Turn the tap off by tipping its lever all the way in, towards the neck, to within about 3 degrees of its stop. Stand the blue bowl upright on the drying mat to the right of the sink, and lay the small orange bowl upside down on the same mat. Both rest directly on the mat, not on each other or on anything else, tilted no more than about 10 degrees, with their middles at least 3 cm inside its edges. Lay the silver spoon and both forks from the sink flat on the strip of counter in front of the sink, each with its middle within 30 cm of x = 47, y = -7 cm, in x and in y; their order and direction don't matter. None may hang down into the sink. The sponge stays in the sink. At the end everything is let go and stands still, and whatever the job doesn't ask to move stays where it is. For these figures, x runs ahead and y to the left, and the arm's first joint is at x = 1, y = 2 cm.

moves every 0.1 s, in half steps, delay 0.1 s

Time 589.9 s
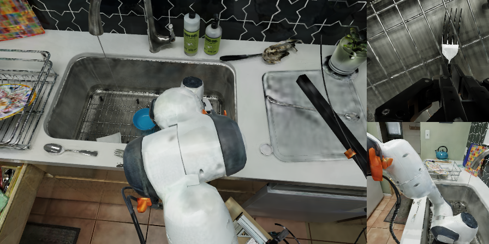C561 R503746367497600492412501548012e500599287

R502530518504500500488
R504530518504500500488
R504530518
R502530518
R504530518
R504530518
R504520516
R506510514
R512484510
R516458504
R520432498
R522410490
R520368478500464500490
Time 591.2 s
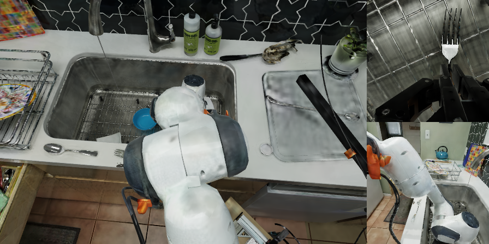C561 R505741369496600494413500549012e502596285

R517334468498428500490
R513316464496408500490
R513310462496400500490
R515316458496398498490
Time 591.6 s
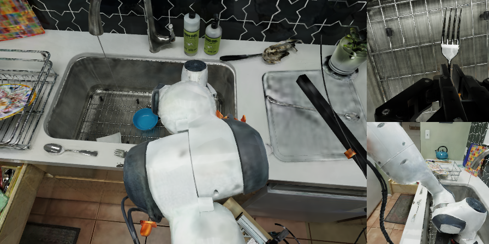C561 R506718367499600493401500511012e506585275

R517328456498398498490
R521346442498396498490
R521360430498394498490
R522384404498396498490
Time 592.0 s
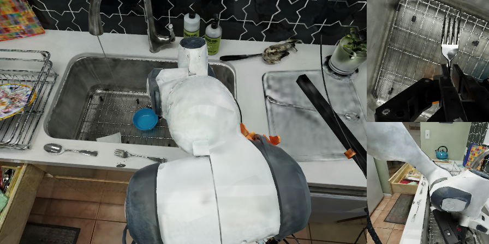C561 R508694362504600493409501459012e511574260

R524400386498398500490
R528426356500398500490
R529442333500400500490
R531460309502394500490
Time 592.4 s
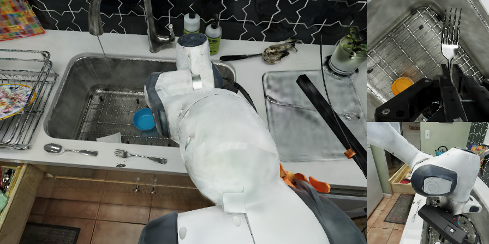C561 R511683346508600494441499419012e518567241

R531468297504388502490
R523494336506414502490
R514514378508442504490
R507536434510470504490
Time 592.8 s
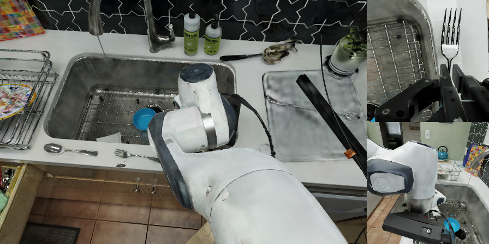C561 R515683319509599495485497401012e526564219

R506548476510484502490
R506544500508492502490
R508534512506496500490
R508522518506498500490
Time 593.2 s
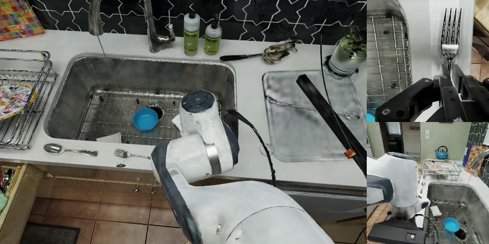C561 R515689314508600497489498401012e528564214

R510516522
R510510522
R510506522
R510502520
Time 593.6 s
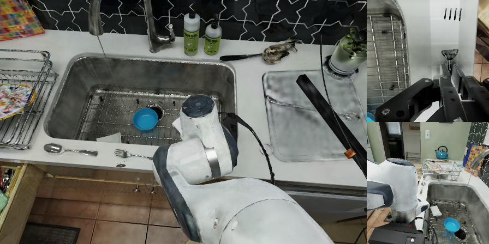C561 R515692315508600498489499401012e528564216

R510502520
R510502518
R510502518
R510502518
R508500514
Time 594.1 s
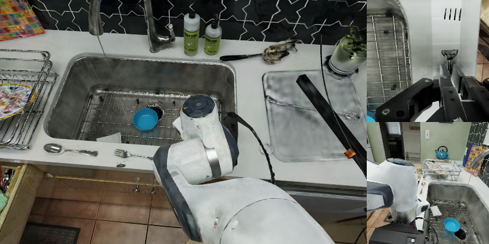C561 R515692316508600499489500401012e528564216

R504500510
R502500506
R502500506
R500494506500498500515
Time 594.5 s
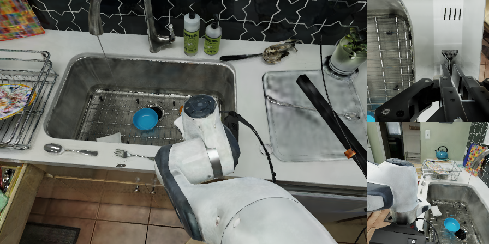C561 R516692316508600500489501401012e528564216

R500486506500498500515
R500472506500500500514
R498456504500500500506
R490436510
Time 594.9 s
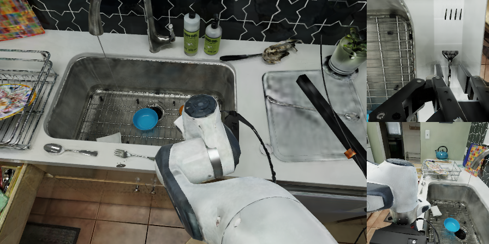C561 R516691317508600500490501401026e528564216

R484418510
R441416553506532498516
R400422594514566498516
R370446618516584498513
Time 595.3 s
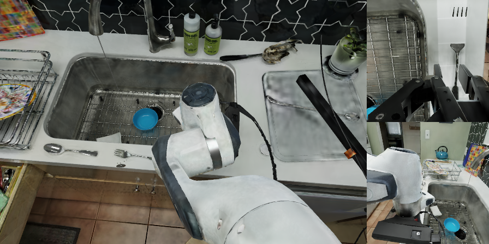C561 R512681324509599505479507403038e527564218

R358474628514590498500
R360496632512590498500
R364508638512590498500
R364510642512590498500
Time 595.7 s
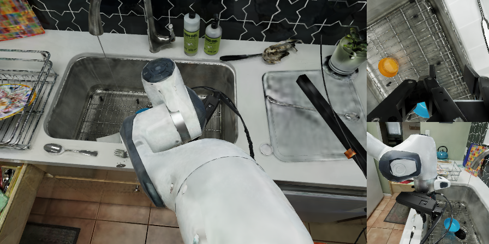C561 R493677342513599511440516421042e518565231

R366510644514590498500
R364524640516594496500
R362536636516598494500
R366558620516596494500
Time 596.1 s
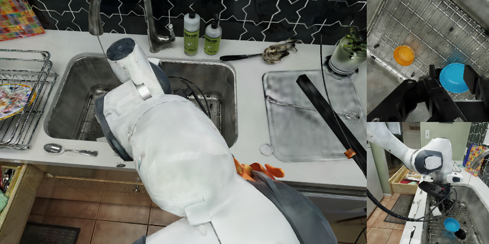C561 R474680362517598514412522457042e506571252

R370574608516590494500
R378598592516586494500
R385612582518584494500
R391624574518584494500
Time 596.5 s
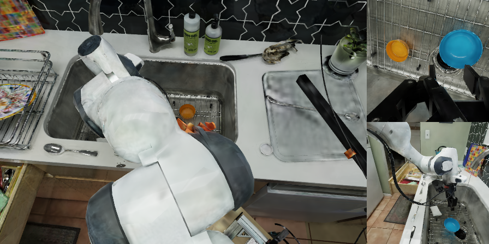C561 R456694376523596514403524499042e493585269

R393630568518584492500
R403636562518580492500
R411638558518578494500
R441630545512556496500
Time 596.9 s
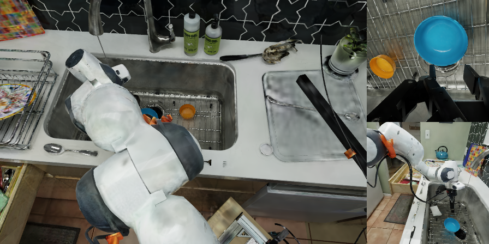C561 R444715385531594513411524538042e480604280

R471620535506534498500
R496600522500520500500
R508584516498514502500
R506564510498512504500
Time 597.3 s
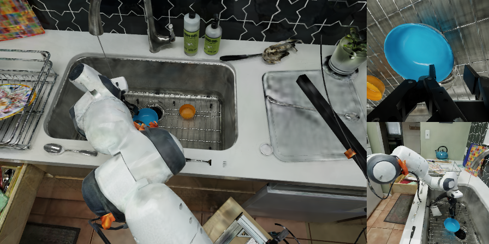C561 R443733389536593513416526548042e475621286

R502550508498510504500
R496536502498510504500
R490524500500508506500
R486514496500508506500
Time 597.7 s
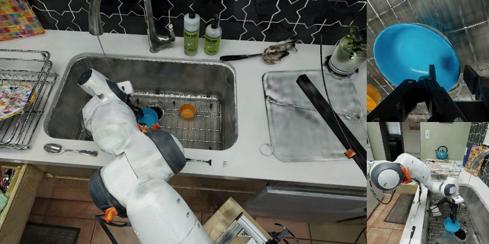C561 R446740391536592512417526549042e475626288

R484506494498508506500
R486500492498508506500
R486498492498508506500
R486500490498508504500
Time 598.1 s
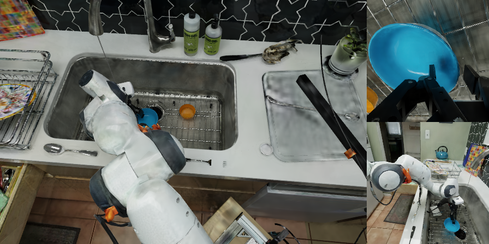C561 R446741391536593513416525549042e475627289

R486500490498508504500
R488500490498508504500
R490500490498506502500
R494500490
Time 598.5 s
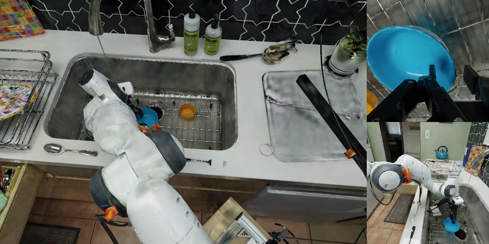C561 R445741391534593512417523551042e475627289

R496500492
R500500494
R500500496
hold
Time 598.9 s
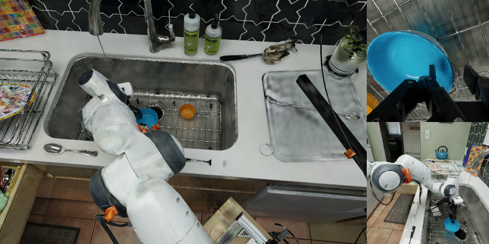C561 R444741390534593511418524552042e475628289

hold
hold
R500498500500500500460
R500498500500500500460
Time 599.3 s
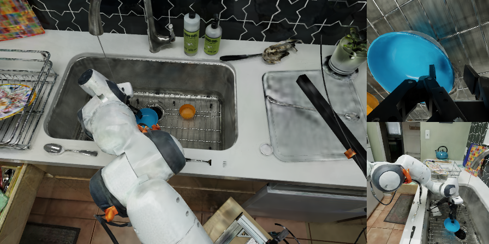C561 R444741390534593511418524552039e475628289

R500498500500500500461
R502498500500500500471
R502498500500500500480
R502498500500500500490
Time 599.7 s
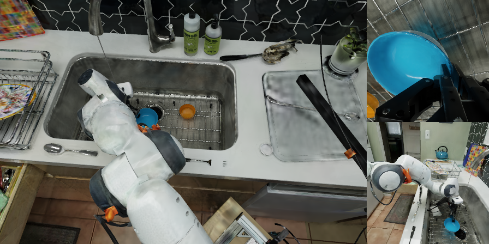C561 R444741390534593511418524552006e475628289

R502488500500500500495
R502478500500498500495
R504454498500498500495
R510430498
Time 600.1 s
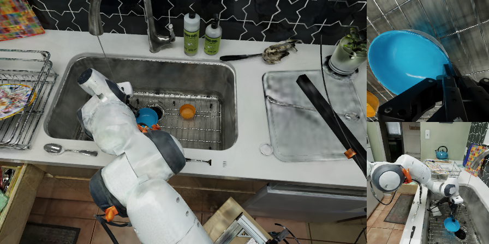C561 R444740391534593511418524552005e475626288

R534398491498500500496
R560372485498502500496
R600358476496504498496
R629352466496504498496
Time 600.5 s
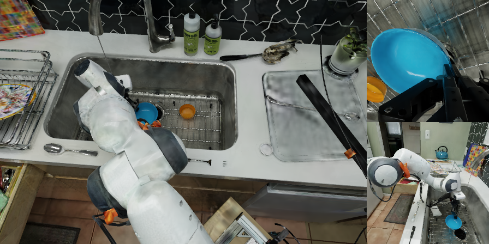C561 R448726393534593512420523555004e478618286

R645354458494504500496
R649360449494504500496
R651366447494504500496
R649372449496504500496
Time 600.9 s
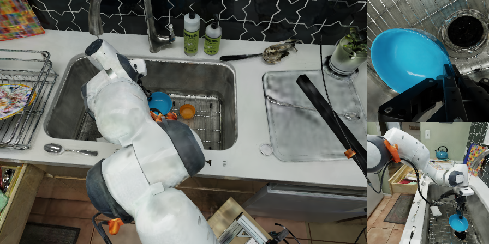C561 R468705392535593509423523559004e485601282

R651384455496504500496
R655394463496502500496
R664406475496502500496
R668416485498502500496
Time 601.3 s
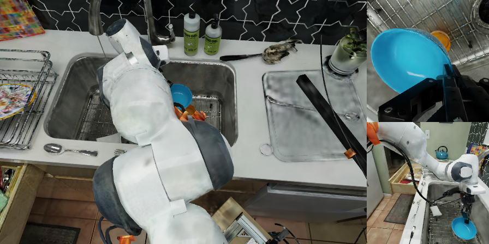C561 R489689390535593506426524563004e495589276

R672428495498504500496
R672440503498504500496
R670454511498504500496
R668466521498504500496
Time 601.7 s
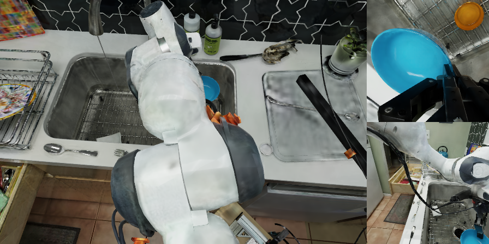C561 R516679392536593504430524567004e503585275

R667474529498504502496
R663478541500504502496
R665482551500504502496
R665486559500504500496
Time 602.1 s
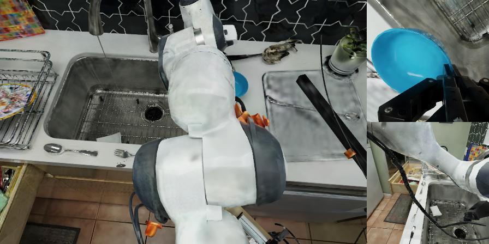C561 R542675395535593502434523571004e510586278

R667490561498504500496
R667490565498504498496
R677494569498504498496
R687498571498506498496
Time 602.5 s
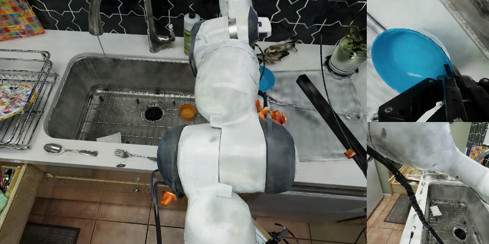C561 R567674402535594500438523575004e519594286

R653516561
R617530550
R573554539500494496496
R544566527500492498496
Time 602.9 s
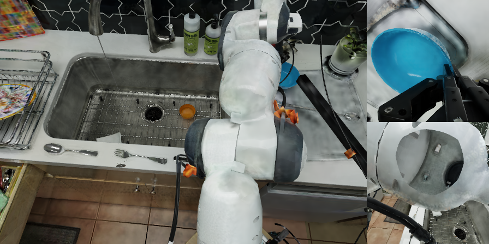C561 R589677407535594498441524577004e528605294

R522556522500492498496
R516540520502492498496
R512520520504492498496
R512508518506494500496
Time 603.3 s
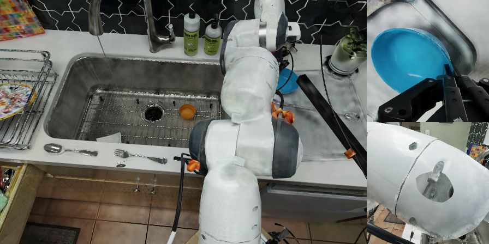C561 R590685407535593496441526576004e529610296

R512506516506494500496
R512506516506494500496
R512506514504494500496
R512508514504494500496
R512508514504494500496
R512508514504494500496
R510508512504494500496
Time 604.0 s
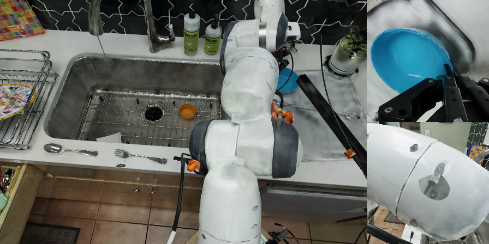C561 R590685408536593497440525576004e529611297

R508508508
R504508504
R500508502
R496508500
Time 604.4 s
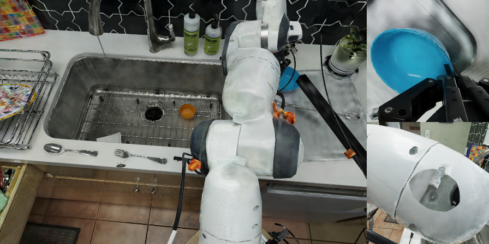C561 R592685410536593499439524575004e530611297

R496504500500500502526
R496500500500500502526
R496496498500500500524
R498484498500500498515
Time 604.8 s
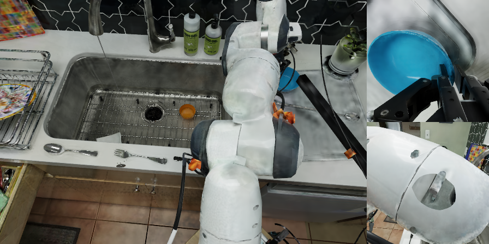C561 R592687410535594499438524575024e530612297

R494466498500500498506
R492450496
R480432494
R468418487
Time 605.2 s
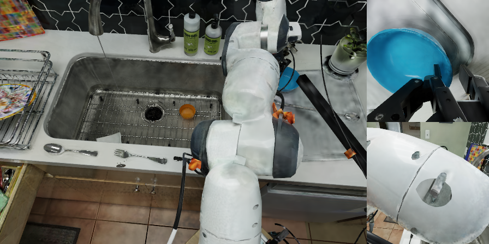C561 R591685411536593501438523575031e529611297

R409422466502510494540
R355432448506520488540
R323456431508528484540
R313478419510528482540
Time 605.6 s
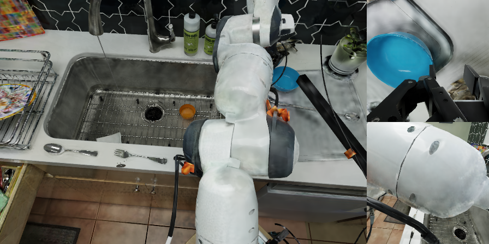C561 R576678412539592503442521579051e522605294

R324494411510528482537
R340502407512528482528
R352502406514530482519
R354500410516528482510
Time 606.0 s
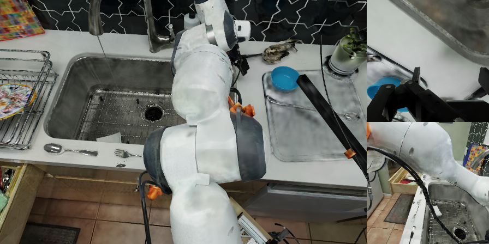C561 R547681405547588503454521586087e506596287

R357502418518530482500
R357506424518530482500
R363520432520532478500
R371532436520534476500
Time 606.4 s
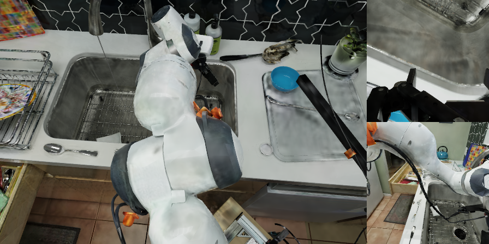C561 R521686398553585504466517593088e494594281

R389552448520536474500
R403570464520536472500
R428594483521536468500
R444608503521538466500
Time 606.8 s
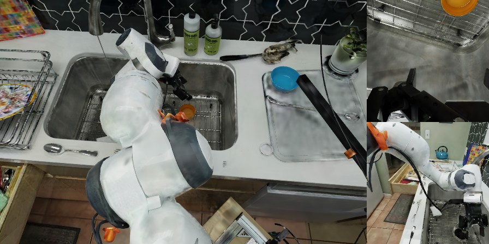C561 R501700391560580503481511598088e483602281

R456624519523536466500
R462638529523536468500
R475632532518526476500
R483622534512518482500
